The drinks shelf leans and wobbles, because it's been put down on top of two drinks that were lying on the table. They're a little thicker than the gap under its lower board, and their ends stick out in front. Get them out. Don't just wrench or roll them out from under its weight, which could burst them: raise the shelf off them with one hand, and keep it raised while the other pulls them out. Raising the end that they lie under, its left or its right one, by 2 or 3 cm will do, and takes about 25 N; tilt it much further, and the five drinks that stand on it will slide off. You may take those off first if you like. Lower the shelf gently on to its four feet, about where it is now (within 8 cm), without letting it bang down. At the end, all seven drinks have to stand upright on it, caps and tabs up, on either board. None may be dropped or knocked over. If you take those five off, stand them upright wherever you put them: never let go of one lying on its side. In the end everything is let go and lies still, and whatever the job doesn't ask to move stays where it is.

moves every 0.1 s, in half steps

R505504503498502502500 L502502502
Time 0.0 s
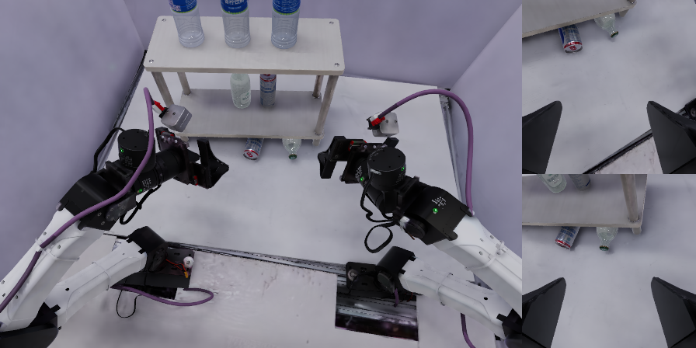C562 R546648340477539589596523514089 L473648334561542567579463451088

R512506508497504505500 L505502503
R523514516494510511500 L511506506500496502500
R533522522491514518500 L516508509503494504500
R541530533489518529500 L525512515503492504500
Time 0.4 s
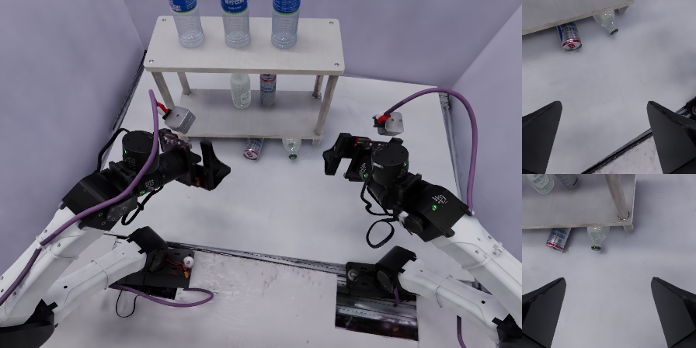C562 R550651342481542589596525509089 L474649334561543567579464451088

R545532542489520537500 L529512525505488503500
R542528551492520544500 L537512536509482502500
R537524556495518550500 L544510540511478502500
R515510544500508541500 L535502536510480500500
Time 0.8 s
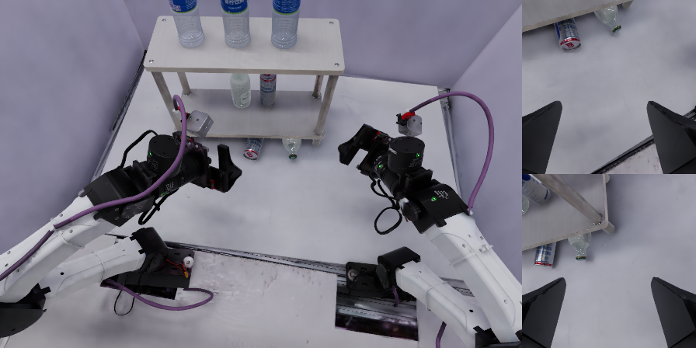C562 R562660350490547587590542488089 L481654335557547568582469452088

R510510551502504542500 L537500542512476500500
R509510559504504544500 L539500545514474499500
R511508555506504540500 L537500542514476497500
R514508562506502540500 L544508540512476500500
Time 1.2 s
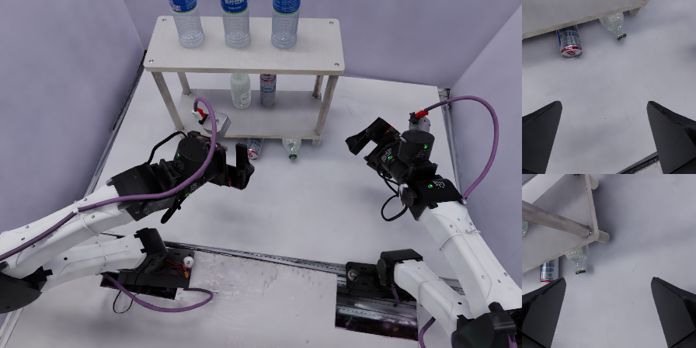C562 R567665356489550586582554479089 L486657339551547572586473456088

R509506568508498543500 L545508544514474499500
R506498564512496540500 L543502541514476497500
R510504571512494540500 L549502541514476497500
R500502575514488542500 L550502547516474499500
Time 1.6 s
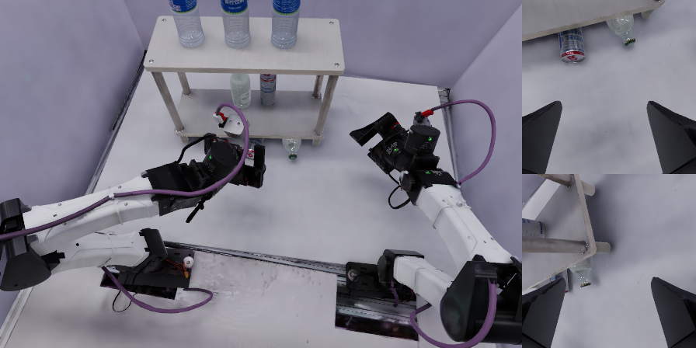C562 R571672364483551584570567474089 L493663343542549576591480463088

R497494570515488538500 L547492542515476495500
R496498576514484540500 L554488547517476495500
R489488582518480541500 L561480551521474492500
R488480574519480535500 L556470546520476490500
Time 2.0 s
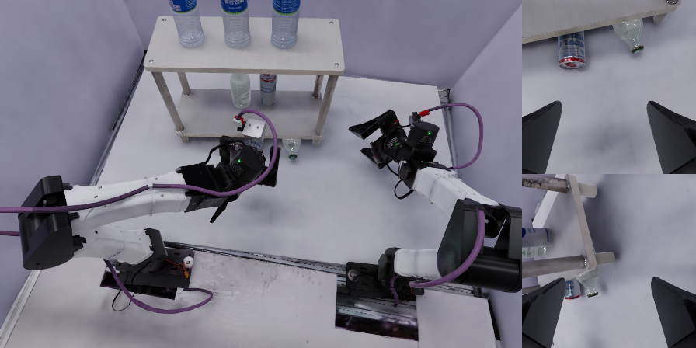C562 R572682374469549581554579473089 L500671348531549582595489470088

R483474583519476535500 L562480549519476492500
R476464588523470536500 L563484551519472492500
R480458575524474528500 L553476545518476490500
R474472568518472531500 L554490547519476494500
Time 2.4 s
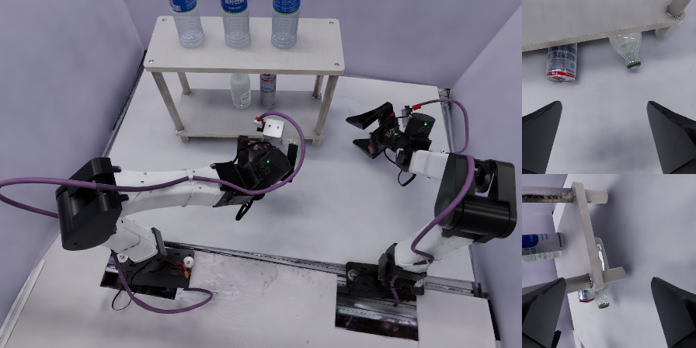C562 R570686385454542578543588478089 L508675353523546586597494477088

R465474560514466532500 L552494549520474496500
R470468557515472526500 L547484544517478493500
R466478554511468526500 L550496547517478495500
R455480543510464529500 L546502548518476497500
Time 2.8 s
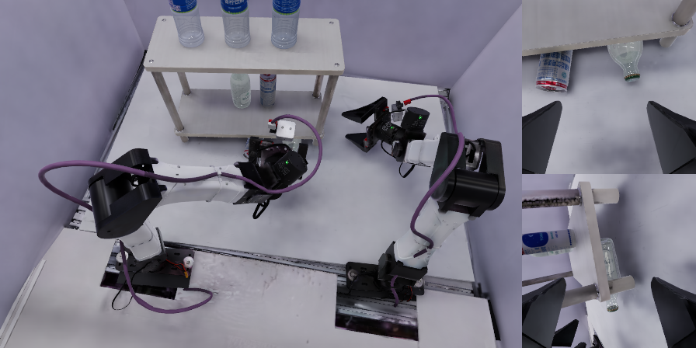C562 R567688392440535572532593482089 L514680358515543589599499485088

R463474540511468524500 L543492545517480495500
R450482538509462525500 L542506549516480497500
R433484531505456526500 L536510550516480497500
R417484536507452525500 L541506555515478495500
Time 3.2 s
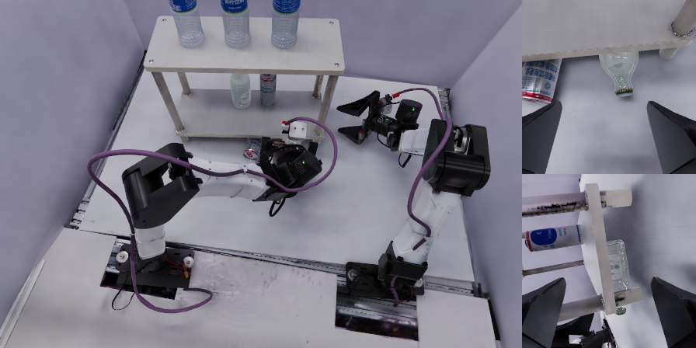C562 R562689399427528562524596485089 L521686364508540591599503490088

R416490529504456522500 L536510550515480495500
R425490513503462518500 L521502545513482495500
R438484508505470513500 L512490540513484493500
R449480510506474509500 L510484539513486493500
